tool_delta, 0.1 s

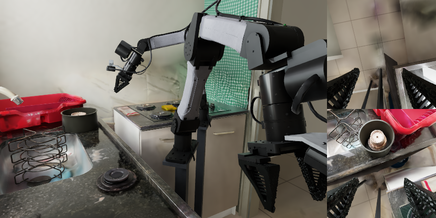R -229 157 1081, -54 84 -8, -14 0 99, 93. L 202 212 298, 9 95 -31, -96 0 -29, 94. Camera 348, 0 23 97, 100 0 0

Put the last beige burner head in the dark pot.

done
